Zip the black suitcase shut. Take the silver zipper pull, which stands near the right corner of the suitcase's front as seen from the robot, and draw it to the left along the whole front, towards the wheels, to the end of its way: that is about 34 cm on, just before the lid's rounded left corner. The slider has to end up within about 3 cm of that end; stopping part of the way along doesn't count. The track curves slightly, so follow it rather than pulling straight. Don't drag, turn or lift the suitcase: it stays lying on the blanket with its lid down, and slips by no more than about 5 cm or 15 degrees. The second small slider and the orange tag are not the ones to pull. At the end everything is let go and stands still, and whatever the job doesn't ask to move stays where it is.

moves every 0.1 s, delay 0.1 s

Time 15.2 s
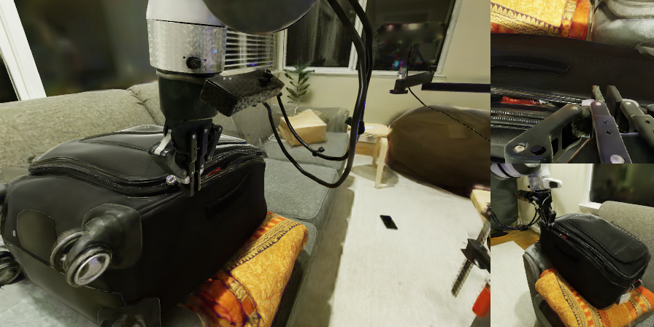C524 R476550335488599508452501412011e582424307

R494503492
R495503493
R495503493
R495503494
R496503494
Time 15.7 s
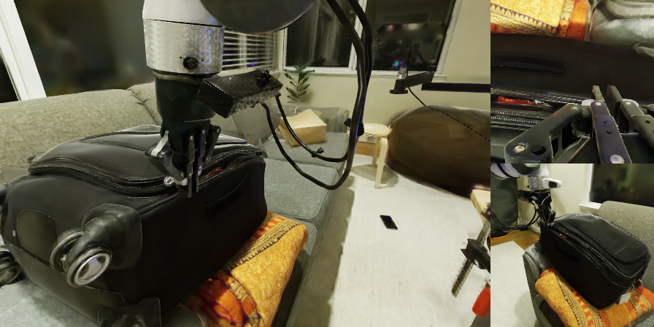C524 R475550334488599508453501412011e582424306

R496503494
R496503495
R498501497499499500530
R500500500499499501530
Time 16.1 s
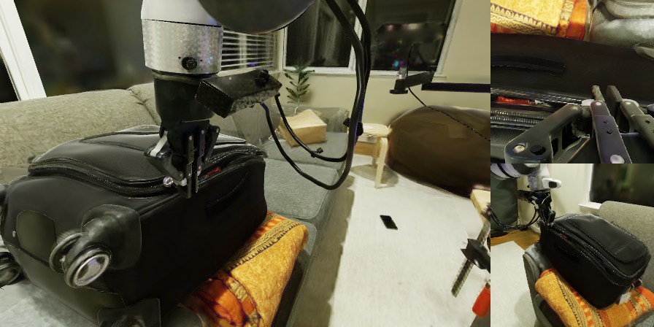C524 R475550334488599508453501412012e582425306

R501500500499499501528
R502499499499499500519
R505493498499499500509
R507487497
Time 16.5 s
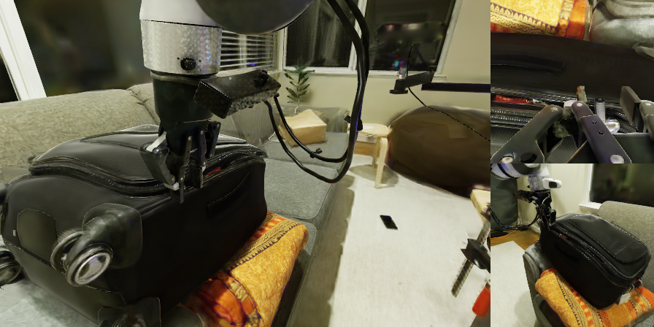C524 R475550334488599508453501412040e582425306

R513474494
R519461491
R523452490
R527448489
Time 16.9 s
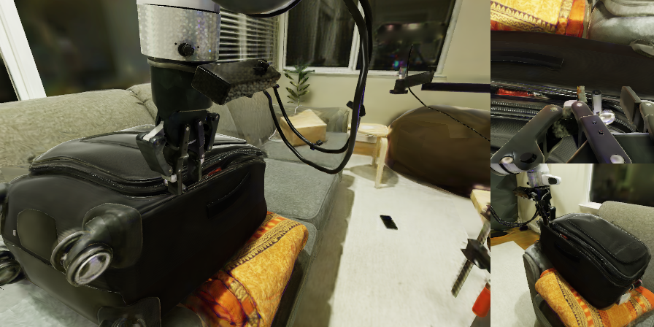C524 R475547333488599508453501412040e583424306

R526462490
R524478492
R521491494
R518499496
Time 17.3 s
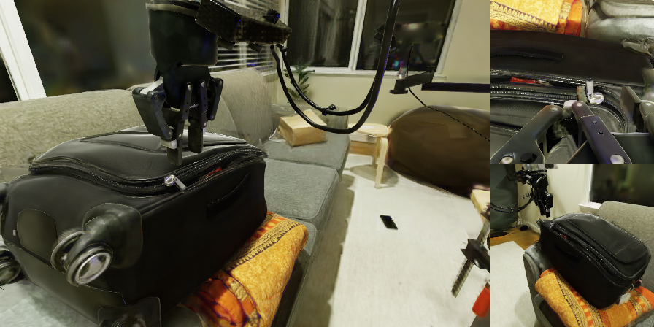C524 R477534332487599507453501412040e591418305

R516500496
R514499497
R512497497
R508496498
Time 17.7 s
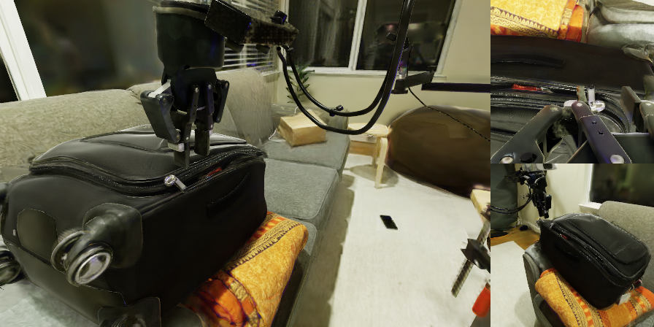C524 R480535331489599507453501412040e592418304

R505496500
R502498501
hold
R498502501
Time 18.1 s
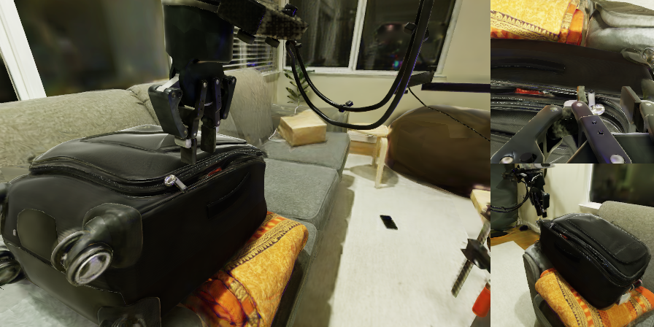C524 R482533330488599507453501412040e594416304

R497502501
R497502500
R497502500
R497502501
R497502501
R497502501
R497502501
R497501501
R496501501
R496500501
